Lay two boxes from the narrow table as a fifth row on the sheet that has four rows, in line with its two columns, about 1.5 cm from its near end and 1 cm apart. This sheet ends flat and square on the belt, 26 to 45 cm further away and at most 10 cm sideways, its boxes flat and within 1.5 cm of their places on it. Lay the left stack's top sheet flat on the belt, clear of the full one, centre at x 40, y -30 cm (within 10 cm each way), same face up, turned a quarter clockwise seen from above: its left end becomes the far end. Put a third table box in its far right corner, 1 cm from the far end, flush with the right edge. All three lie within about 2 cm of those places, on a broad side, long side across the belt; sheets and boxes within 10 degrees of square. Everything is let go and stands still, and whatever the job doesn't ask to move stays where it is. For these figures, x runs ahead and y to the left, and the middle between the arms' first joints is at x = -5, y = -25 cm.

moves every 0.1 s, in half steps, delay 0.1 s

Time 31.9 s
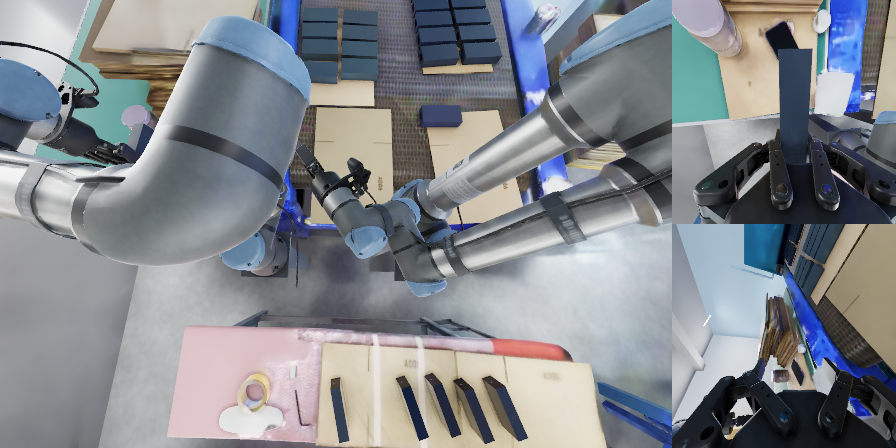C578 R475632329450529582531594486088 L369636321515599501599485493035

R492482549491478492500 L641494577501494484490
R492474569489470488500 L645496569501494484490
R495470579489466486500 L647496565501494484490
R506470588488462484500 L651496556501496484490
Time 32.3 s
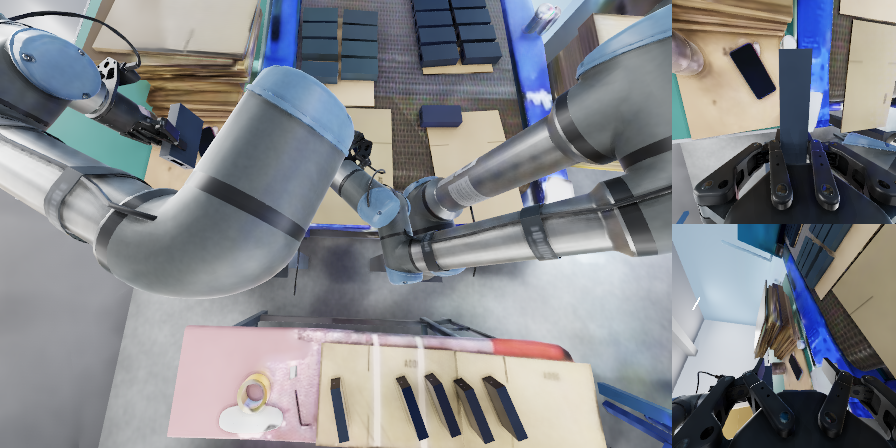C578 R474628339440536571539591486088 L394635334524597502597476496035

R517476582486460485500 L651496551500496483490
R545490576485458484500 L655498543500496483490
R565496569484458485500 L656498537500494483490
R603514550485460484500 L657500529500494483490
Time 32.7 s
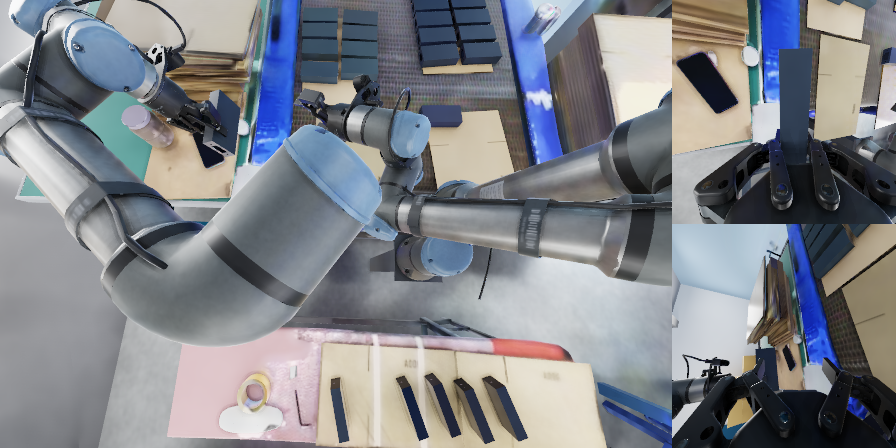C578 R481624355428550548552585490088 L425634344536593503593464499035

R625524536485462486500 L658500526500494483490
R644536521488466487500 L660502522501494482490
R644534519489468488500 L658502520501494482490
R648538513489468488500 L659506515501494482490
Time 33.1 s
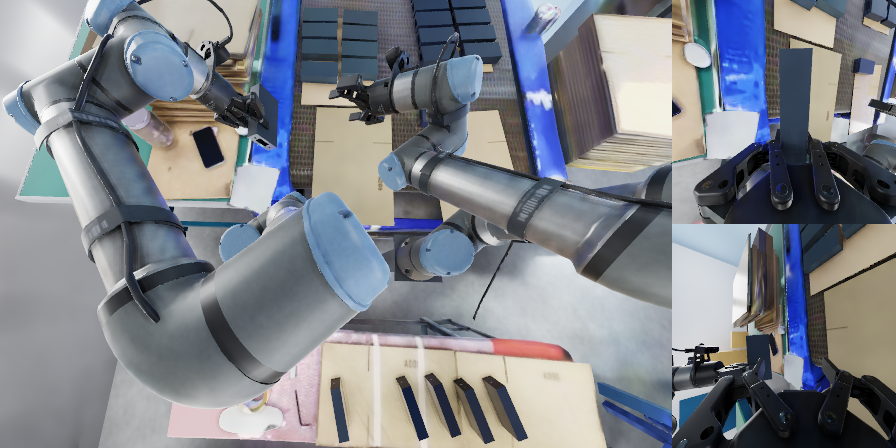C578 R502629360424558528560580495088 L451634348544590504590456502035

R649538515489468488500 L660508512500496483490
R648538513487468490500 L660510506501496484490
R646538515489468488500 L659510505501496484490
R638534513489470488500 L658514500500494483490
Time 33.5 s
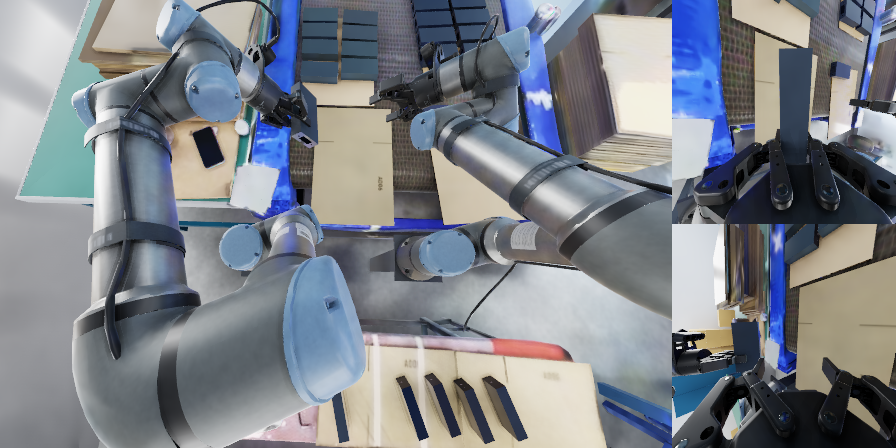C578 R529636362425566508566575502088 L480635350553584506584446505035

R631532514490472490500 L659518498500494483490
R598524511491478492500 L658520493500494483490
R574520509494484495500 L660522492501496484490
R534510505498492497500 L660522489498496484490
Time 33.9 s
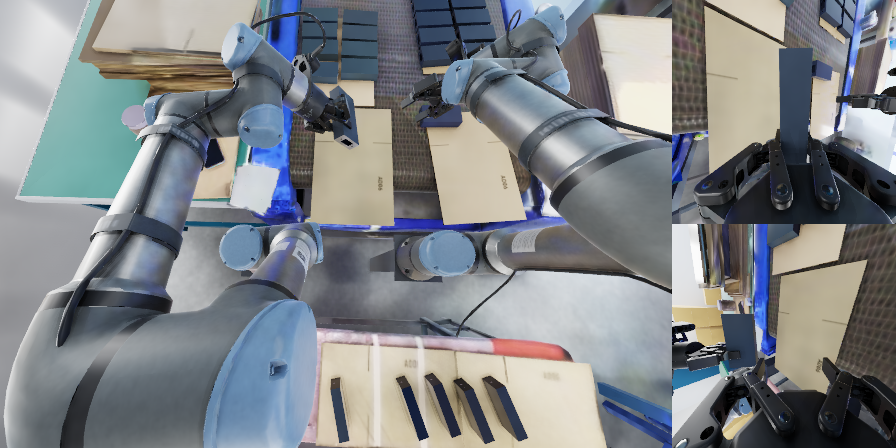C578 R552641364430570491570571510088 L512639350563577509577437507035

R514506502 L659522488498496484490
L647528489499496486490
L635534493500496487490
L599538498500498493490
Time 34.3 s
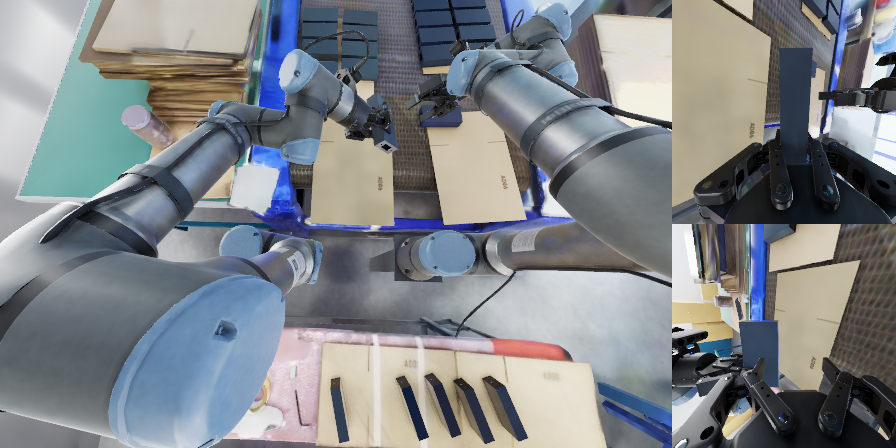C578 R553642364430571490570571510088 L536642348569572510572431509035

L567540502
L529524505
L512512503
hold
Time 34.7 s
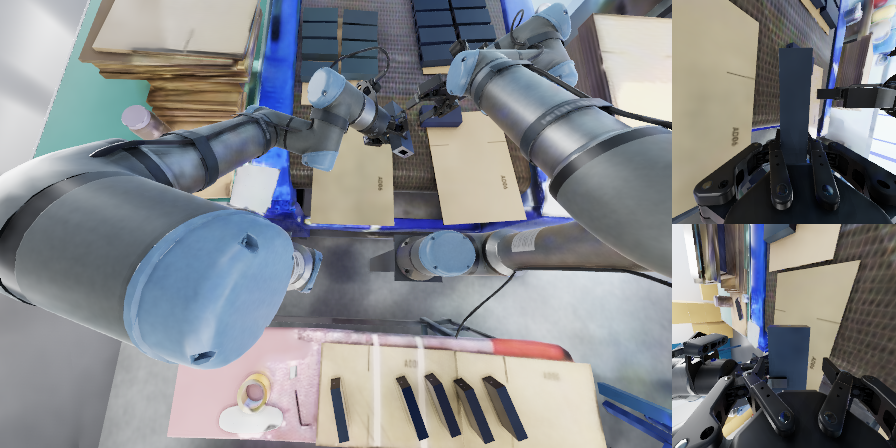C578 R553642364430571490570571510088 L548648348570571510570429510035

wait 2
R482512496
R465522494497502500500
R453534491
R454536492
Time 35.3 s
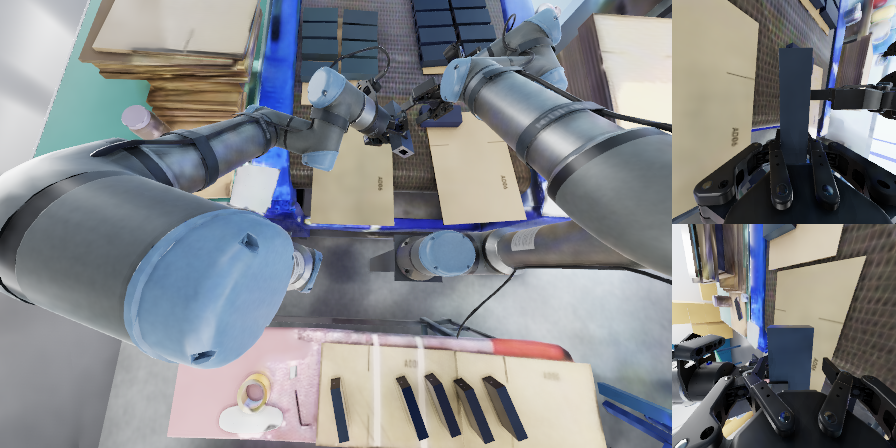C578 R548645363430571490570571509088 L548648348570571510570429510035

R460538493
R464536495
R478522497
R489510498
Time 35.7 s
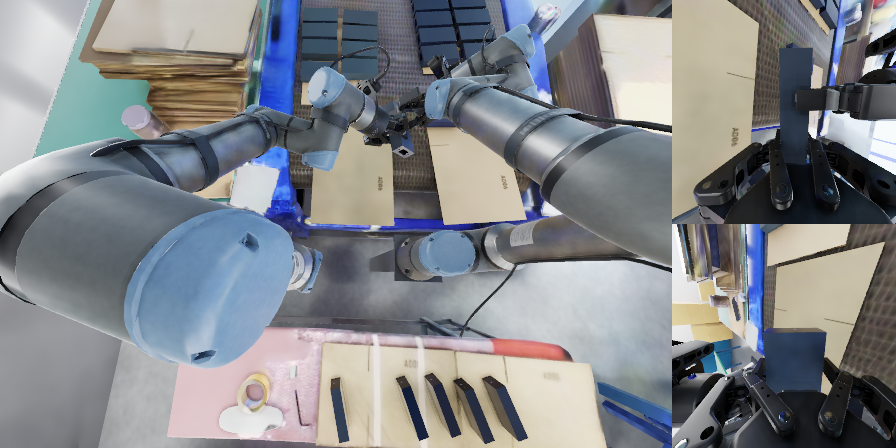C578 R542651362430571490570571509088 L548648348570571510570429510035

R500500500500500500460
R500500500500500500460
R500500500500500500460
R500500500500500500460
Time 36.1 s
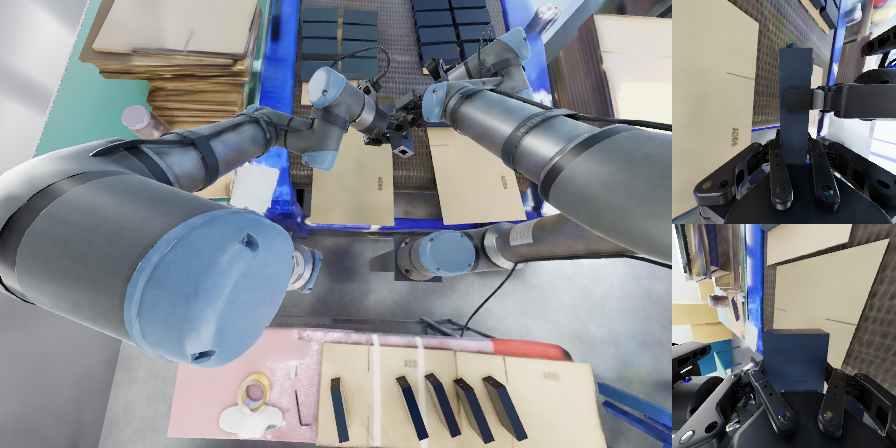C578 R542652362430571490570571509078 L548648348570571510570429510035

R500500500500500500460
R500500500500500500460
L500500500500500500527
L500500500500500500527
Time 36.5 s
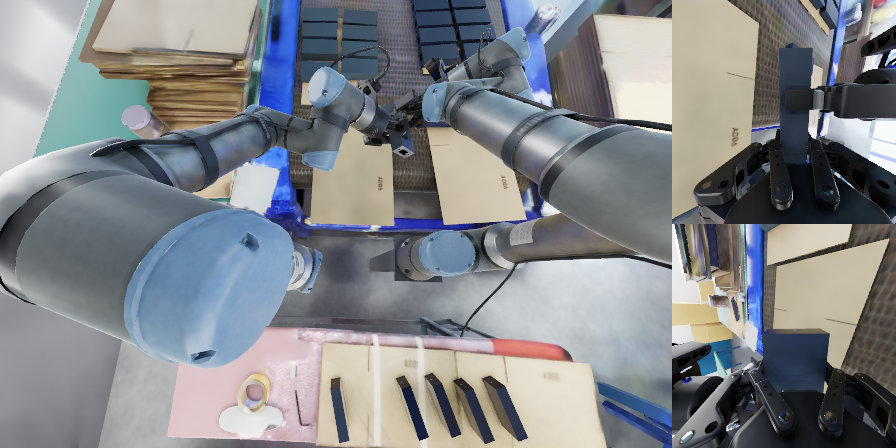C578 R542652362430571490570571509078 L548648348570571510570429510035

L500500500500500500527
L500500500500500500522
L500500500500500500509
hold
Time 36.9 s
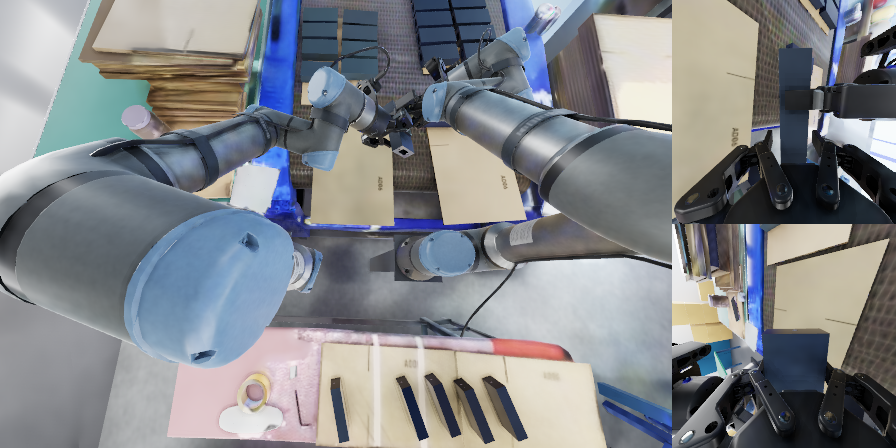C578 R542652362430571490570571509078 L548648348570571510570429510062

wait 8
L482482496
L465462494
L429440479499500506500
L408434464497498510500
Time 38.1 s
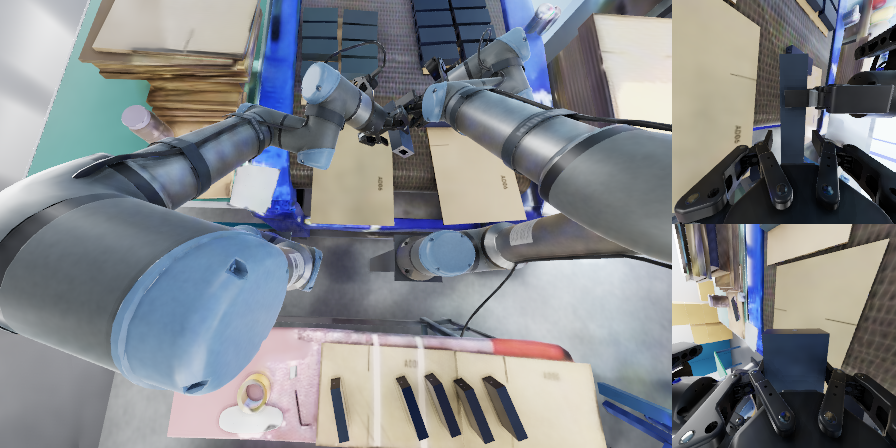C578 R542652362430571490570571509078 L543644347570571510570430510062

L393464428497498525500
L394504400493498538500
L398534379493498548500
L401534376493496548500
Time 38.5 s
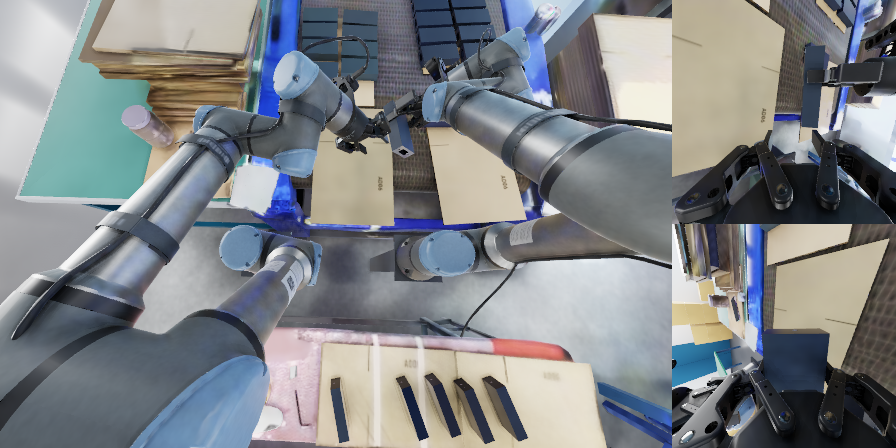C578 R542652362430571490570571509078 L525640334556582508581443513062

L414534370493496543500
L422532361493498540500
R499500508499506498490 L443530352493498533500
R499502516496512495490 L455526348495498529500
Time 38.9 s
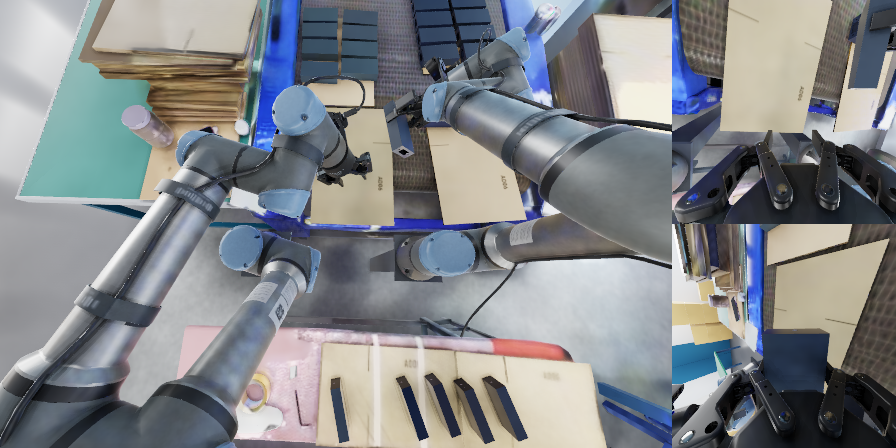C578 R542652362430571490570571509078 L510646310532595505593467517062

R497506530493522490490 L476524345496498521500
R497508535489528488490 L486520342498500517500
R493510548486536485490 L495518341498500514500
R494510552485542484490 L495518341498500514500
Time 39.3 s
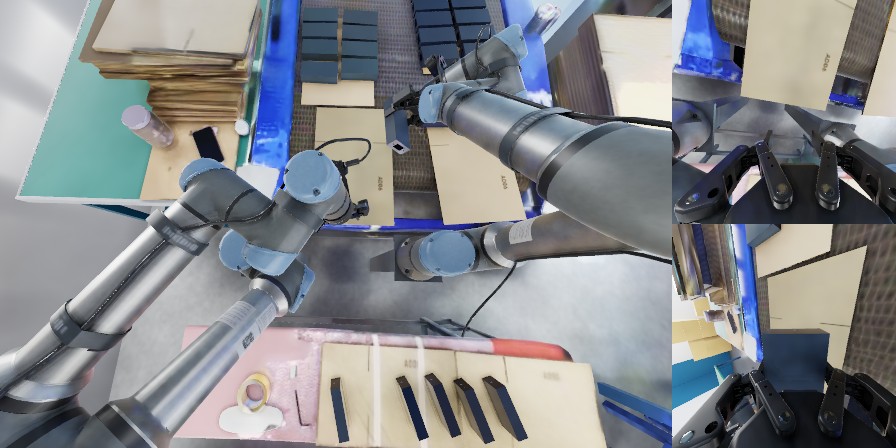C578 R541653368434575497575566492078 L505650278518598503597482518062

R493510558486544481490 L496520342498500514500
R493510558484544482490 L498522341497500512500
R492510559484544482490 L499524343498498511500
R493510558484544482490 L499524343498498511500
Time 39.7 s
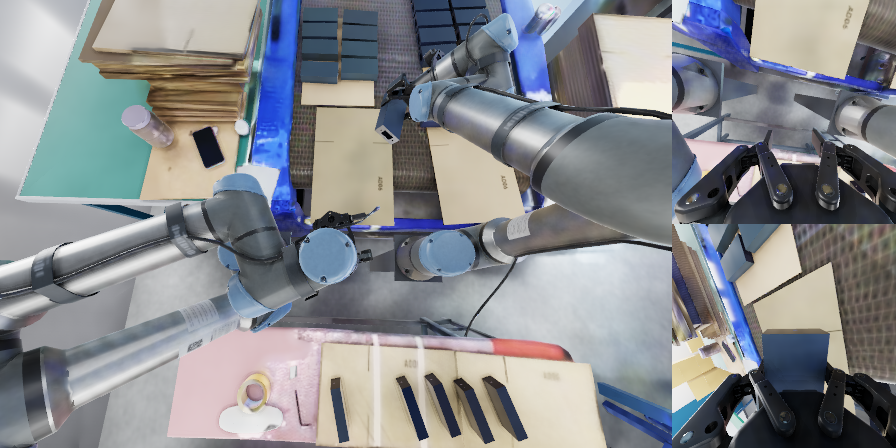C578 R540655379444582506576555464078 L505653249510599502598490519062

R493510558486544481490 L497530344500500510500
R495510559486544481490 L498532346497500510500
R493510558484546482490 L497538347498500507500
R493510558484546482490 L497538347498498507500
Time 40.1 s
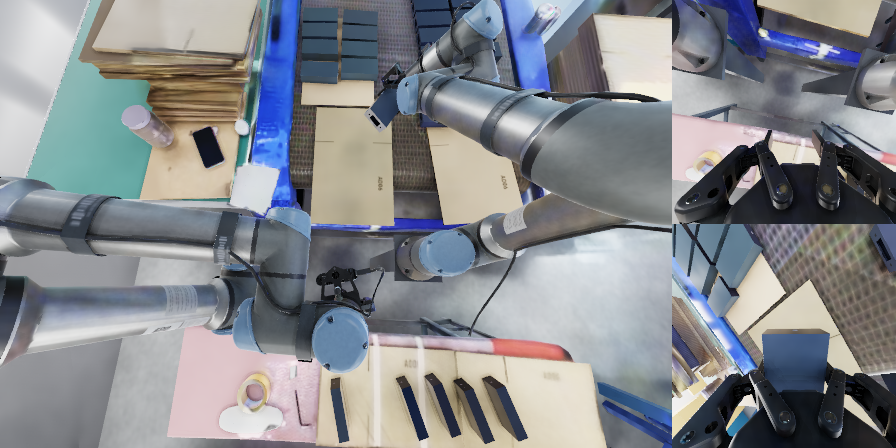C578 R539657388455588511569543442078 L505658225505600501598495519062

R494510555484544482490 L497544347
R495510556486544481490 L497546347499500506500
R493512558484544482490 L496552350
R492514559484544482490 L496554350
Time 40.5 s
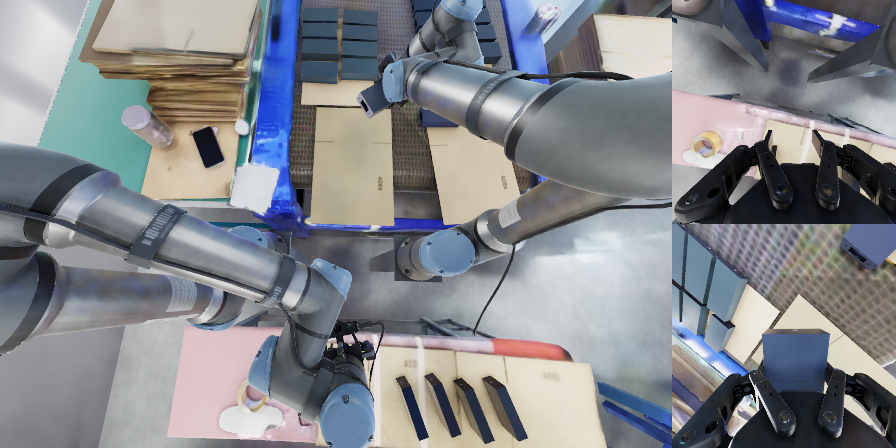C578 R538659398469594513554529421078 L504666197502600500598498519062

R488520564484544482490 L496558352
R487526565486544481490 L496560352500500503500
R481540574486544481490 L496564355
R478550580484544482490 L497564354
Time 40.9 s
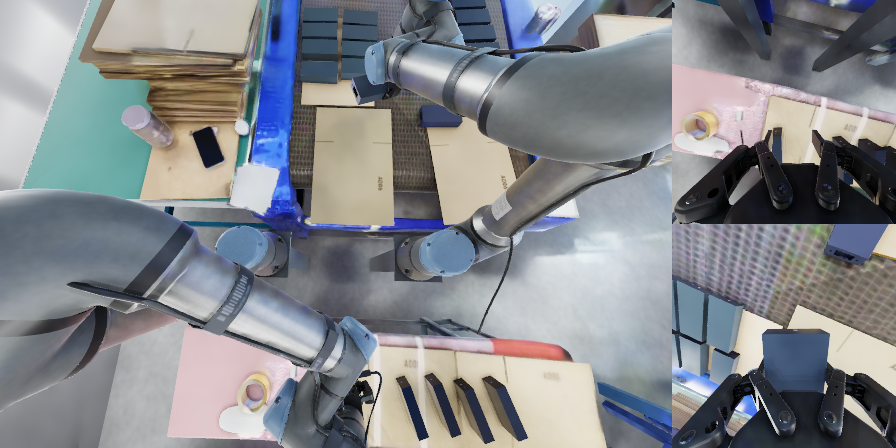C578 R536663409483598510532515406078 L504677170500600500598500519062

R471560585485542484490 L496566355
R470566583486538485490 L496564355
R472562572490530487490 L495562364
R474556562492524489490 L498558371
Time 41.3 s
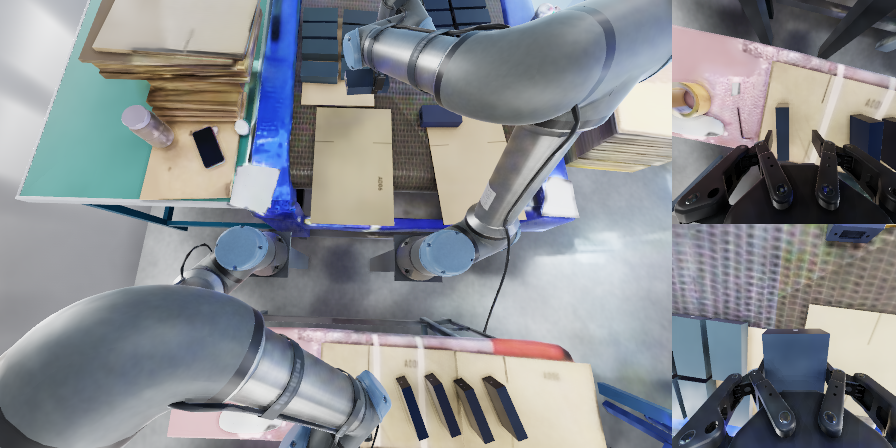C578 R531674424495600503508504400078 L503688144500600500598500519062

R480540543495516494490 L498546401
R485532534496512495490 L497534427
R494514515499506498490 L497516467
R497506510 L499506486
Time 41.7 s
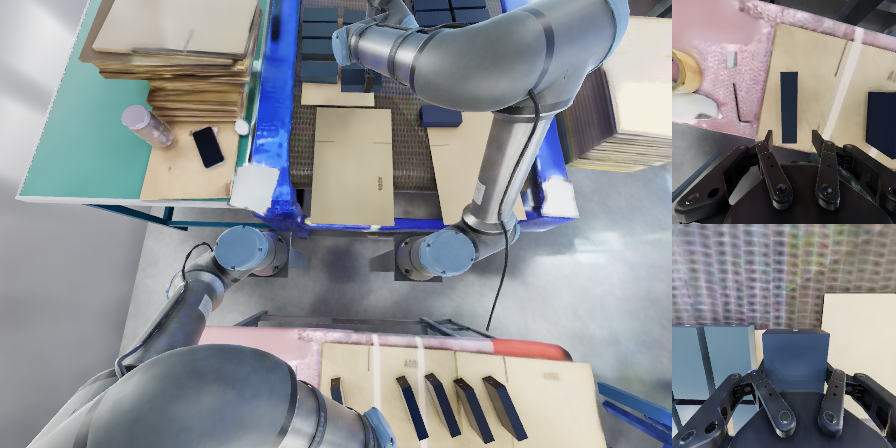C578 R528682431500600500498500400078 L503696127500600500598500519062

hold
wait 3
R496520498 L500522500
R495542496 L500544500
R494554495 L498566501
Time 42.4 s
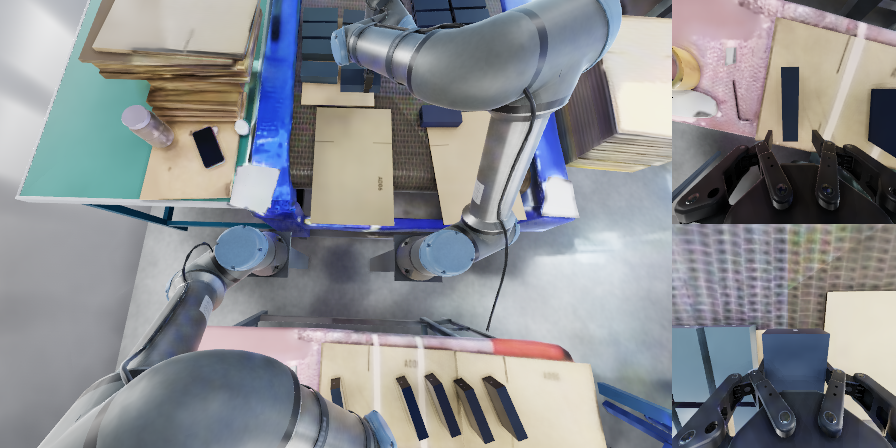C578 R527685432500600500497500400078 L503700126500600500598500519062

R495548496500502500490 L497570502
R496540498 L498568501
R499536498 L498564501
R502522499499500498514 L498556501
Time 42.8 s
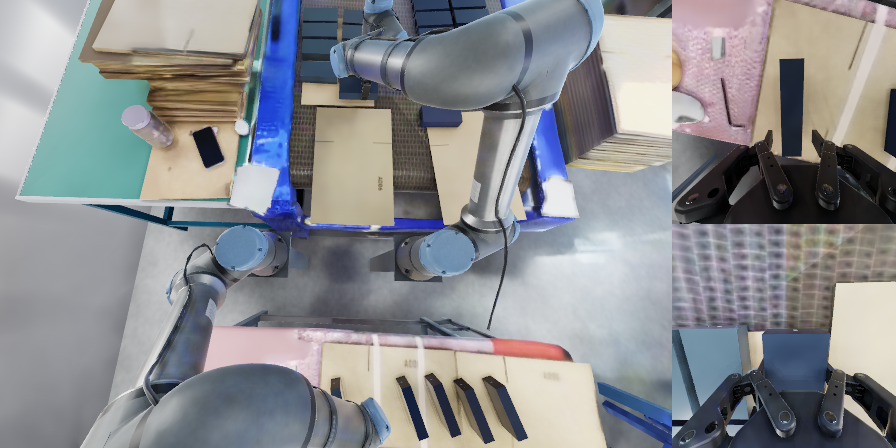C578 R526693431500600500496500400078 L503711126500600500598500519062

R502512499499500498510 L498550501
R502502499500500500510 L498530501
R499500498500500500506 L498514501
R499500498 L498502501500500500460
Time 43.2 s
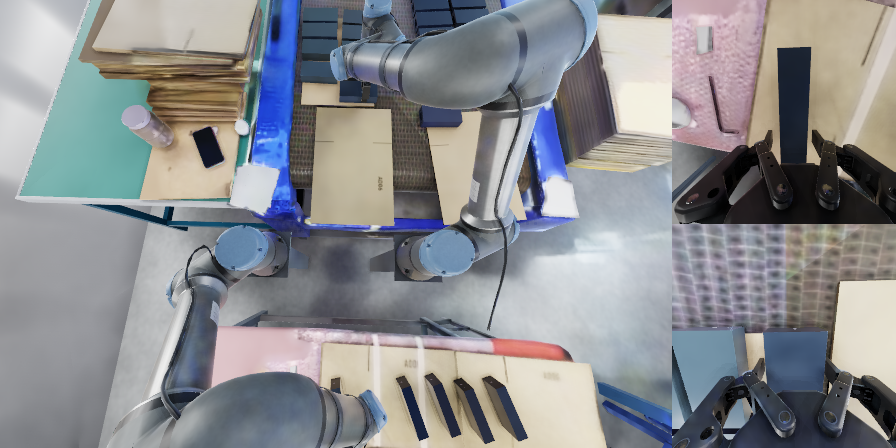C578 R526694431500600500496500400087 L503718126500600500598500519062

L498502501500500500460
L498502501500500500460
L498500501500500500460
L498500501500500500466
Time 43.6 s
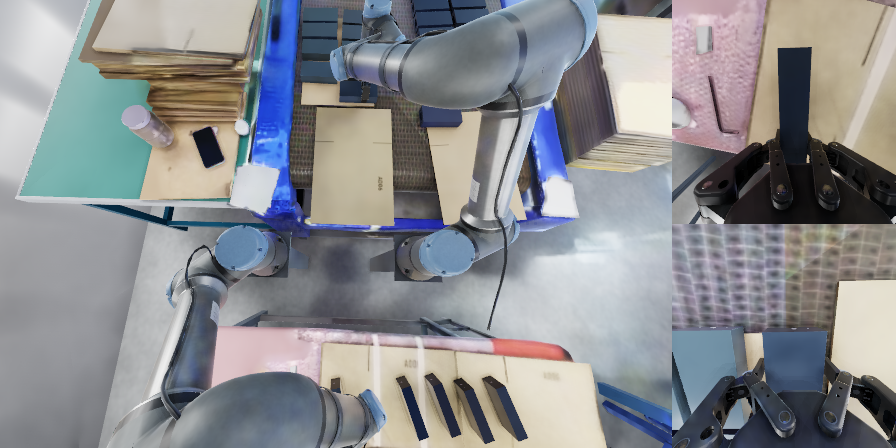C578 R526694431500600500496500400087 L503718126500600500598500519035

L498500501500500500465
L498500501500500500465
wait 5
L500500500
hold
hold
hold
hold
R500474500 L500476500
R500448500 L500452500
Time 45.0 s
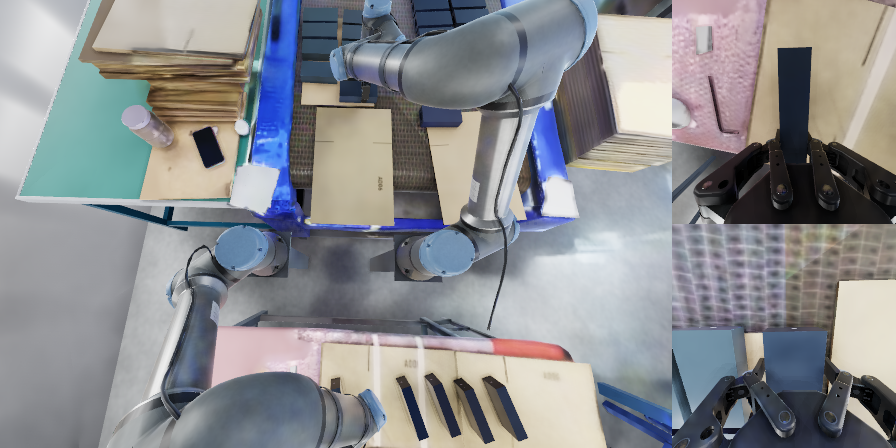C578 R526694431500600500496500400087 L503718126500600500598500519035

R506406491502492503500 L500404497
R508384481505486506500 L502378496
R521398452514464515500 L501356512
R530430430518450521500 L502356529
